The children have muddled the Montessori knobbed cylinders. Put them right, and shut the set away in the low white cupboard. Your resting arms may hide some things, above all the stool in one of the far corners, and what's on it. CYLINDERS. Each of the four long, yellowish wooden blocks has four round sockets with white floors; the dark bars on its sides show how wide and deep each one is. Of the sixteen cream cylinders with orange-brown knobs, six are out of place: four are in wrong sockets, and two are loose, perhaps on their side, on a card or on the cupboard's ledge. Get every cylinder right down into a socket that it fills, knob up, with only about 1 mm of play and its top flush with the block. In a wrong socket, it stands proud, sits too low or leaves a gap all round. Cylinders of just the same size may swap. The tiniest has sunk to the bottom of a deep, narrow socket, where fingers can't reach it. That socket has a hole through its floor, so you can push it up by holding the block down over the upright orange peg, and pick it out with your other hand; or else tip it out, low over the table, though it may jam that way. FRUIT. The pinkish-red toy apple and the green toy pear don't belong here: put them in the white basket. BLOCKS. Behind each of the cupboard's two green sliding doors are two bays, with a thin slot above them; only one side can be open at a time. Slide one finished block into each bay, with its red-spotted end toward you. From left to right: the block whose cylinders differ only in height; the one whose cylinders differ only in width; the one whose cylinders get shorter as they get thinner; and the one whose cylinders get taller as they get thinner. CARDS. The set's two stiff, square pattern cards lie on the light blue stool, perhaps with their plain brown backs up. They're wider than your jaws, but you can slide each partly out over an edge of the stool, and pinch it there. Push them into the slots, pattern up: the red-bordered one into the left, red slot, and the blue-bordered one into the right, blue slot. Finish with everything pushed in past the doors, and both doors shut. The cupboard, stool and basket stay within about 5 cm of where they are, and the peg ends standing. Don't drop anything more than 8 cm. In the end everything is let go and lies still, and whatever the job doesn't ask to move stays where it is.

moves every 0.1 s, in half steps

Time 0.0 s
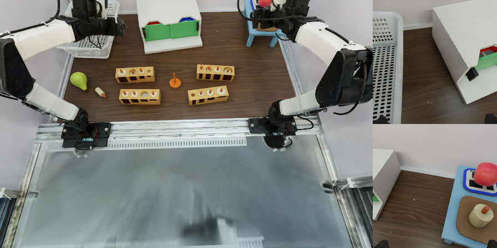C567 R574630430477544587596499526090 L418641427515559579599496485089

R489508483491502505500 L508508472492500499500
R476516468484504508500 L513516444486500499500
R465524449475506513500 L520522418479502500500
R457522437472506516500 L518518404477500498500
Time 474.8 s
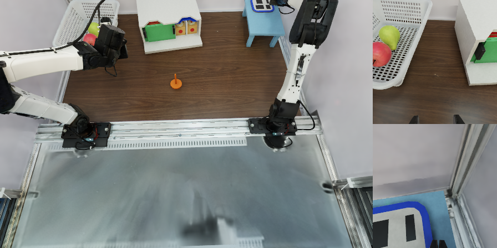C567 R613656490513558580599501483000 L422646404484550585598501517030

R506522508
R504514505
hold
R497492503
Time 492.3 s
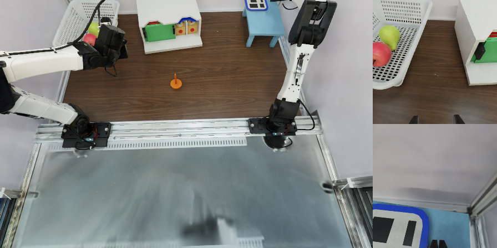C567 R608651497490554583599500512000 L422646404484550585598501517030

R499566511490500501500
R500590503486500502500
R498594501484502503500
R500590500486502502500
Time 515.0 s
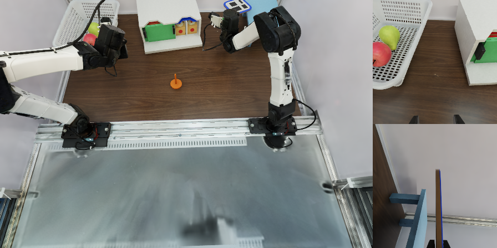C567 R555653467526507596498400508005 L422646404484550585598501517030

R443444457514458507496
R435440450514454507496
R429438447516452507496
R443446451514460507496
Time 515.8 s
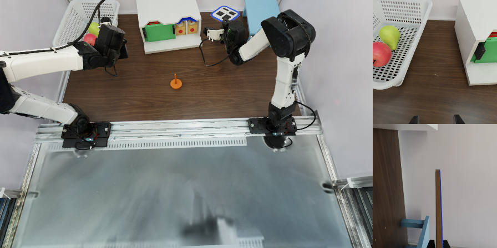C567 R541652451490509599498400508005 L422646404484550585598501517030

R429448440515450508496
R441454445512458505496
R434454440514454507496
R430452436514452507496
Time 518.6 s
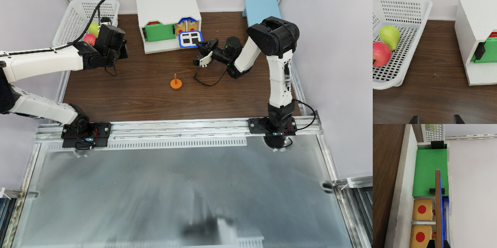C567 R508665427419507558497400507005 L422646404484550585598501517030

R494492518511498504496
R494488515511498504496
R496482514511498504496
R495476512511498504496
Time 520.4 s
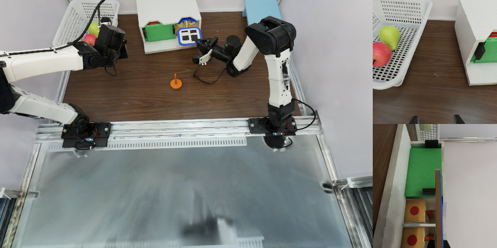C567 R507663430418501557499400501005 L422646404484550585598501517030

R503506516497494500496
R500510513496492498496
R499514511495490497496
R499514514493490498496
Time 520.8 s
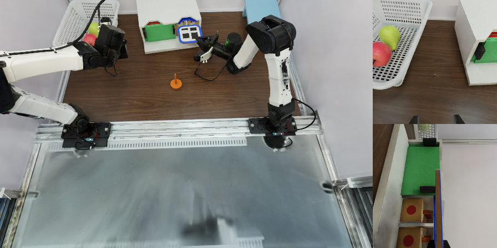C567 R507662433416500554500400500005 L422646404484550585598501517030

R500512513493492498496
R499514511493494498496
R496514511493496498496
R496514514493496498496
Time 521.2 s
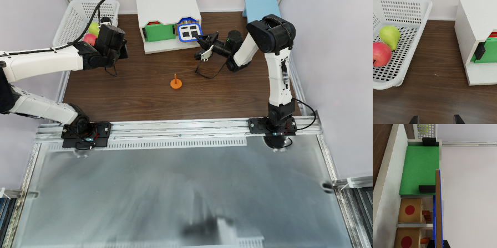C567 R507662435415500552500400499005 L422646404484550585598501517030

R496514514493498498496
R499512514492498496496
R499514517492500496496
R497512518492500496496
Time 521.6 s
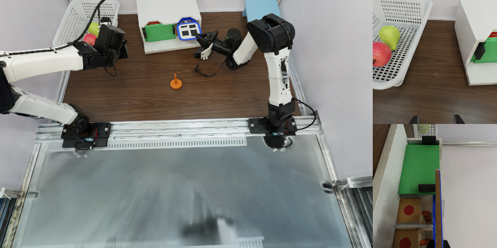C567 R507662437414500551500400499005 L422646404484550585598501517030

R499514517493500498496
R501510510493500498496
R501506504492500496496
R501500502492500496496
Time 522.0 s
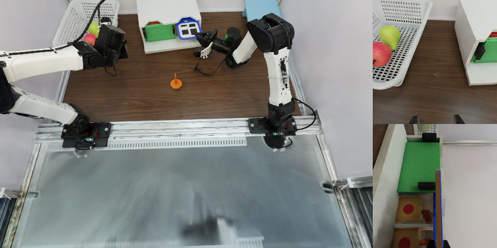C567 R507662439414500551500400500005 L422646404484550585598501517030

R500492500493500498496
R500480500
R500474500
R500472500
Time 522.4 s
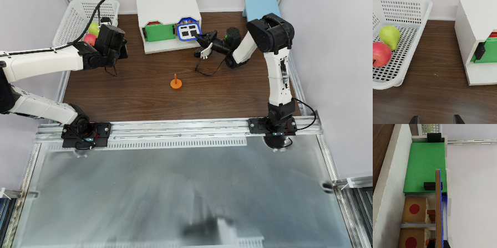C567 R507664439414503551498400503005 L422646404484550585598501517030

R500468500
R500466500
R500464500
R500468500
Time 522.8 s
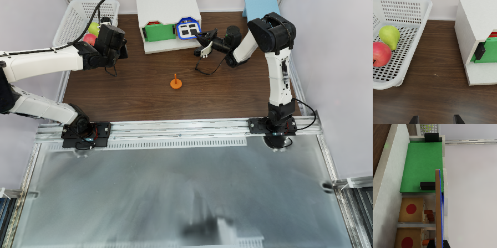C567 R506661439414502551499400502005 L422646404484550585598501517030

R500482500
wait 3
R500500503
R499500508
R499500514
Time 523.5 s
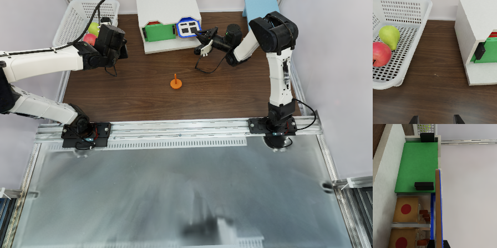C567 R506660439414502551499400503005 L422646404484550585598501517030

R497498521
R497500521
R495500522
R496502524
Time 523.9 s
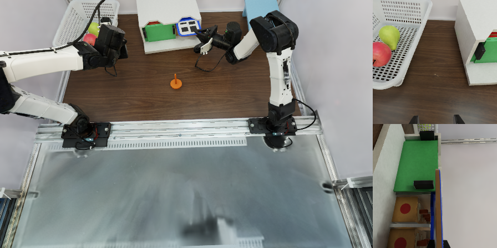C567 R506659441414504551498400505005 L422646404484550585598501517030

R496502524
R496504527
R495504528507502502496
R495504528507502502496
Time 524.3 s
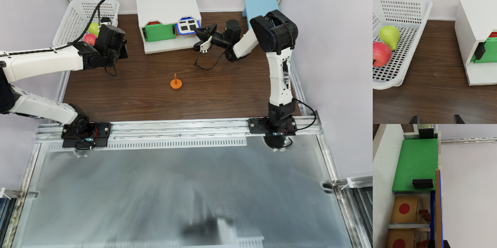C567 R505659443414504550499400506005 L422646404484550585598501517030

R496506527507502502496
R498506528506502500496
R498506528506502500496
R498506528507502499496
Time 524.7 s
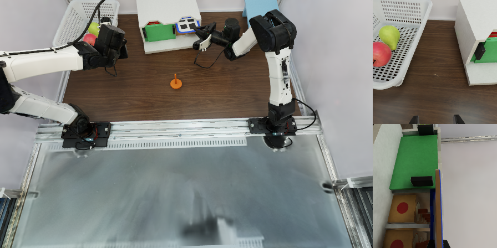C567 R505659445414504550499400506005 L422646404484550585598501517030

R498508528508502501496
R498508528508502501496
R498508528508502501496
R498508528508502501496
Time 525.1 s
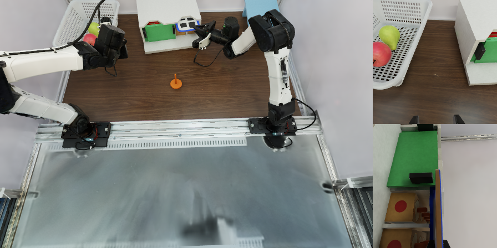C567 R504660448414504550499400506005 L422646404484550585598501517030

R496508527506500500496
R498508528506500500496
R498508528506502500496
R499508527507502499496
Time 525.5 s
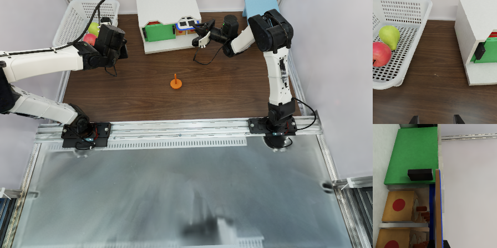C567 R504660451414504550499400506005 L422646404484550585598501517030

R498508528507502499496
R498506528507502499496
R497506531507502502496
R499506527507502502496
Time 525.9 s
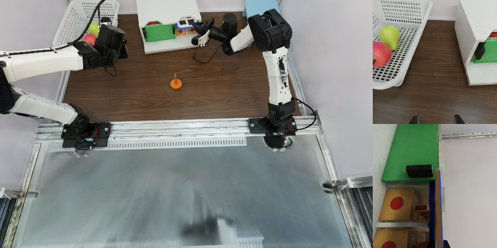C567 R503660453414505550498400506005 L422646404484550585598501517030

R500506521508502501496
R502506514508502501496
R500506513506502500496
R500506513506502500496
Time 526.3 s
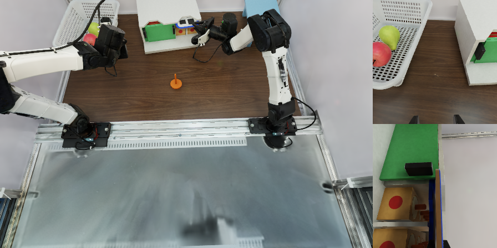C567 R503660454414504550499400506005 L422646404484550585598501517030

R502506512506502500496
R501506510506502500496
R502506506
R501504502
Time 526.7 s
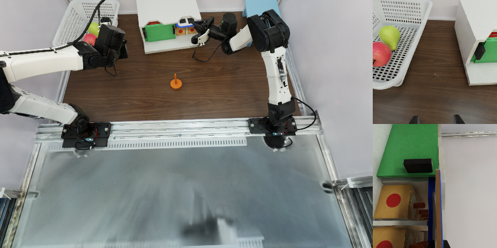C567 R503660456414502550499400504005 L422646404484550585598501517030

R500504500
R500504500
R500504500
R500504500
R500504500
R502504499
R500504500
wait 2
R500504497
R500504497
R500504497
R500504497
R500504497
R500504497
R500504497
R500504497
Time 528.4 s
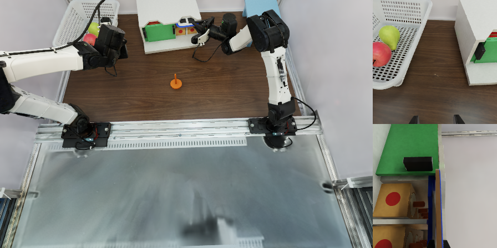C567 R503660456414502551499400503005 L422646404484550585598501517030

R499502498500500500540
R500500500500500500540
R500502500500500500539
R500506500497500500508
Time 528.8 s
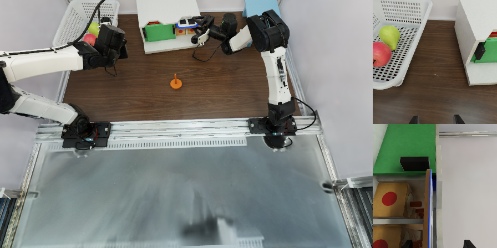C567 R504659456414501551500400501047 L422646404484550585598501517030

R518500487496500498505
R538494476
R550474463
R552434459
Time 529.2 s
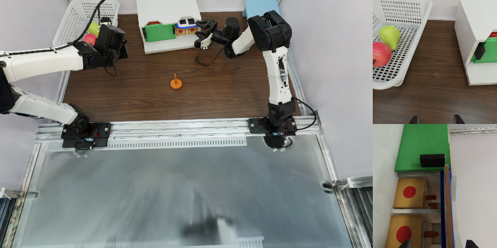C567 R509664453415505553498400506050 L422646404484550585598501517030

R535398460500498506500
R518394459494496508500
R505434465475500511500
R498478473453506513500
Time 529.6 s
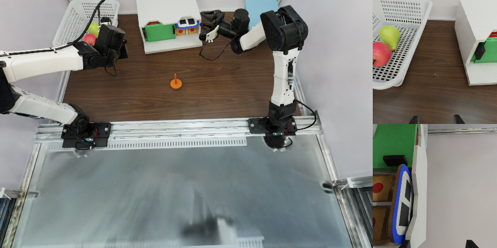C567 R513648449416500554501400502050 L422646404484550585598501517030

R492510481439510515495
R490522485432514515495
R486518483433516517493
R486514483435518518500
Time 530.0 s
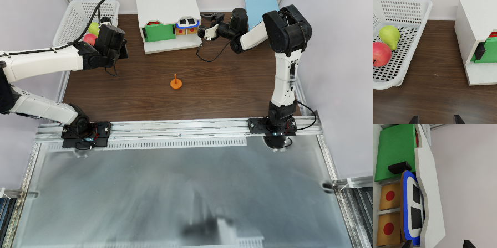C567 R512650448419509558509404528044 L422646404484550585598501517030

R489512483435520518495
R490514485435522518500
R490516485435524518495
R492516484435526518500
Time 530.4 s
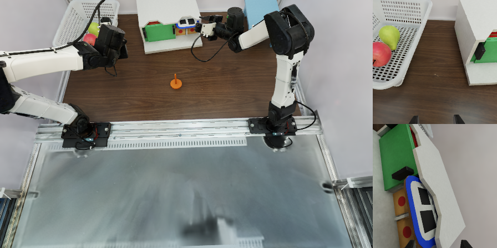C567 R511653447424519563520416550039 L422646404484550585598501517030

R490516482436528520495
R489512483437528519500
R490506485440530519495
R488502486443532519500
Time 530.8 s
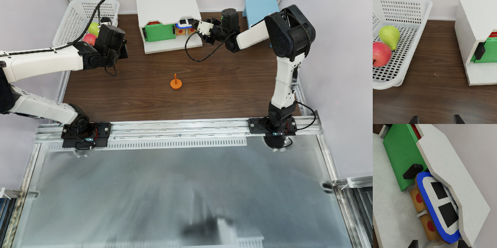C567 R510658445430530565531431565035 L422646404484550585598501517030

R487492490447534521495
R485486492448536522500
R484486490450538521495
R487486490450540521500
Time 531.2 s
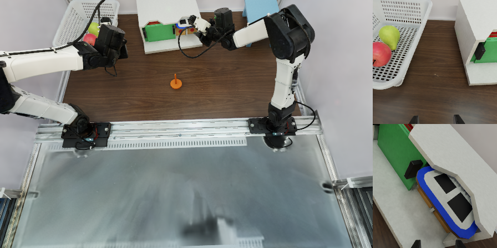C567 R508661444438541567546450573030 L422646404484550585598501517030

R487488487451542520494
R488488486453544519500
R490490485456546519494
R492492484457548518500
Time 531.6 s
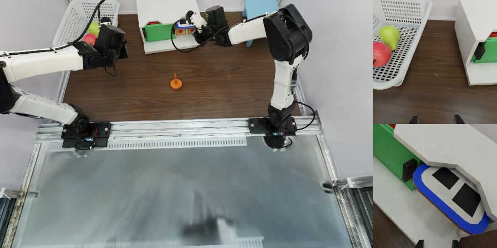C567 R505662442449552569565471570023 L422646404484550585598501517030

R492496484459550516500
R493502485460552515500
R493508485462554514500
R496522483462556511500
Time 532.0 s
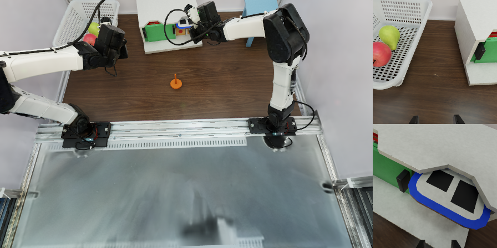C567 R503660441460558571581487557022 L422646404484550585598501517030

R499536483462558508500
R502542480464558507500
R504538483470560507500
R507532486474562506500
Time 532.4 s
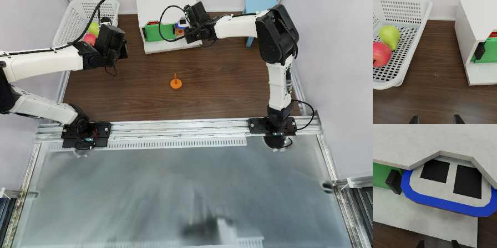C567 R501663440474565571593498537022 L422646404484550585598501517030

R505532496481550503500
R503534503484536500500
R505534503489524496500
R508528506492516496500
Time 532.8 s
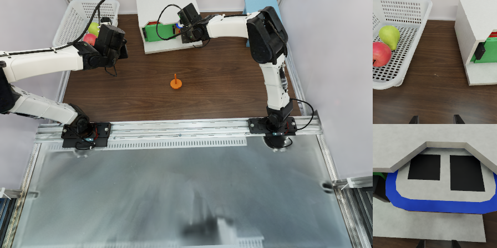C567 R499668441483569571598501522022 L422646404484550585598501517030

R506518508495510497500
R503512510495508497500
R502508512496506498500
R502510512496506495500
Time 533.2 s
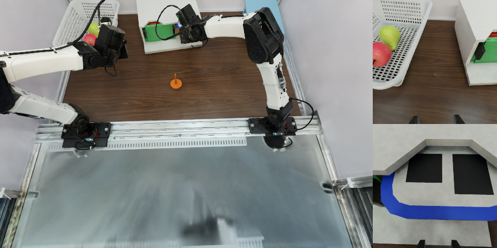C567 R498669443484569571598502520022 L422646404484550585598501517030

R505514512496506495500
R508512509496506495500
R511508507496504495500
R514504504496504495500
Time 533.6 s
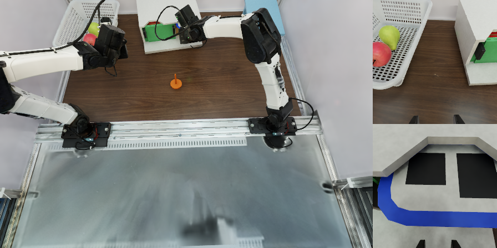C567 R498671444485569570598501520022 L422646404484550585598501517030

R513502503496504495500
R511502501496504495500
R508502501496504495500
R508502501497504497500
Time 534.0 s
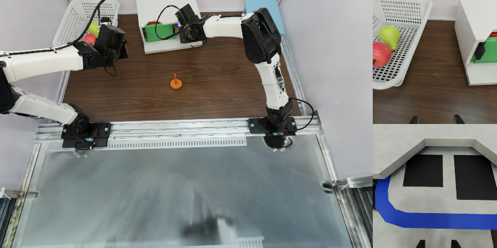C567 R498670444485570570598501520022 L422646404484550585598501517030

R508504501
R509506498
R504504499
R502504499
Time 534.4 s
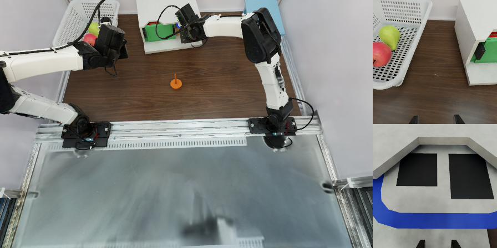C567 R499671444487570570598500518022 L422646404484550585598501517030

hold
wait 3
R497500513
R498500525
R497498537
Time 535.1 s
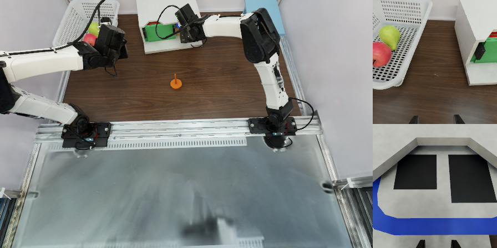C567 R499671445487570570598500518022 L422646404484550585598501517030

R498498541
R497496539
R493498535497494500500
R489498533496492498500
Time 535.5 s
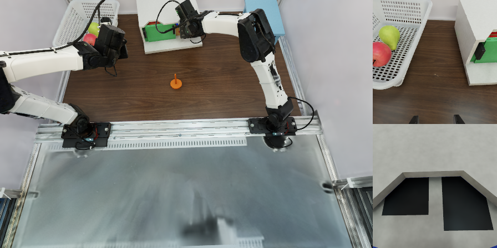C567 R499671453489569571599501515022 L422646404484550585598501517030

R489500533496492498500
R489496533496492498500
R490496529496492498500
R491494523495492497500
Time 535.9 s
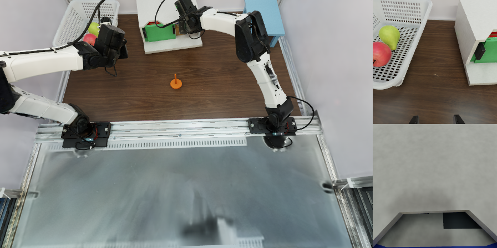C567 R498670459489569571599501514022 L422646404484550585598501517030

R491494518495492497500
R492494512496492498500
R492496509496490498500
R493496511496492498500
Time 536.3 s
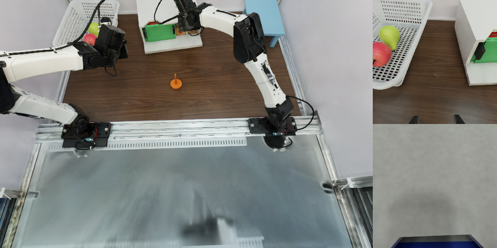C567 R497669462489570571599501514022 L422646404484550585598501517030

R492494515496492498500
R493496514496492498500
R495500504496492498500
R496502498496492498500
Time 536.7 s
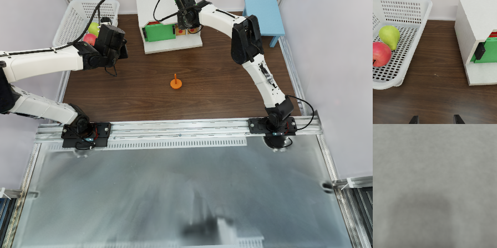C567 R497669464489570571599501514022 L422646404484550585598501517030

R496500498497492500500
R496500498497492500500
R495498497497492500500
R495498497499492498500
